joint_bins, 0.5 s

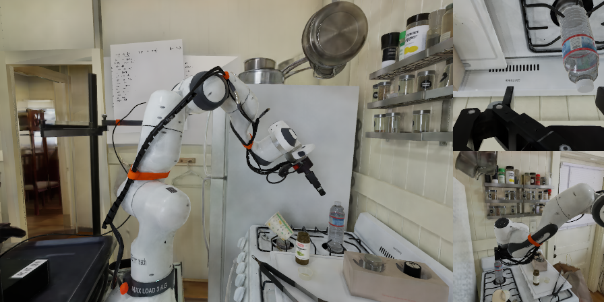R joints 36 11 -14 -113 -42 139 76, 657 186 268, 52 -30 -80, 44 89 -5, 87. Camera 64 -611 522, 22 97 -10, 98 -22 3

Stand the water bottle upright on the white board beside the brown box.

108 152 143 167 175 118 72 255
